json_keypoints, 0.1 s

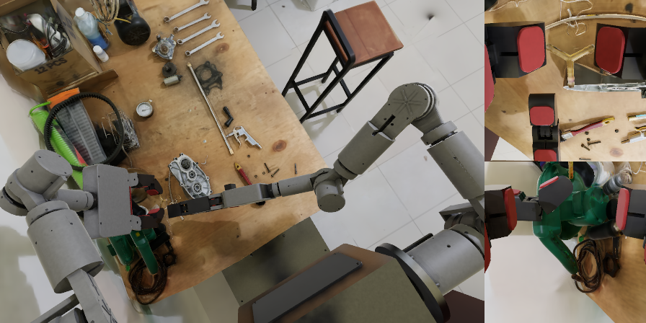R 385 195 165, 29 89 -34, -11 -32 -94, 106. L 453 266 129, -11 -24 -96, 92 -40 0, 26. Camera 292 40 1056, 15 -9 -98, -49 -87 1
{"right": {"points": [350.4, 87.2, 205.9, 392.1, 214.8, 224.3, 378.0, 174.3, 105.8]}, "left": {"points": [465.9, 294.7, 245.2, 474.0, 256.4, 129.4, 432.3, 274.7, 129.5]}}

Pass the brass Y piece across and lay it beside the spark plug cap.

{"right": {"points": [350.5, 87.1, 206.1, 392.2, 214.8, 224.3, 378.1, 174.1, 105.9]}, "left": {"points": [454.8, 295.4, 247.2, 457.7, 256.5, 132.3, 424.4, 270.4, 132.4]}}
